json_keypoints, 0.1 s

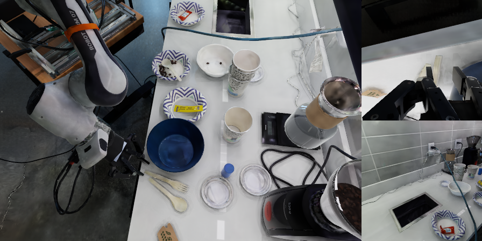R 706 -287 39, 55 20 -81, -32 95 1, 34. Camera 924 -353 723, -31 34 -89, 75 66 0
{"arm": {"points": [640.4, -310.6, 136.2, 715.1, -312.3, 38.5, 697.7, -261.4, 39.2]}}

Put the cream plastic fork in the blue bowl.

{"arm": {"points": [644.5, -311.0, 130.2, 716.9, -305.7, 32.7, 704.3, -268.9, 33.1]}}
